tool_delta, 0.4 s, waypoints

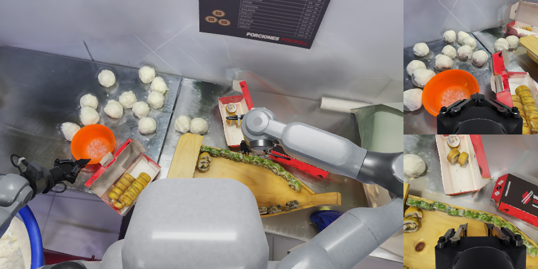R 164 1086 442, 6 99 15, 100 -6 0, 35. L -391 1107 431, 46 64 61, 80 0 -60, 0. Camera 1253, -1 90 43, 100 1 0

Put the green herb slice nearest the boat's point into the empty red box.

R447607504509491448501 L500500500
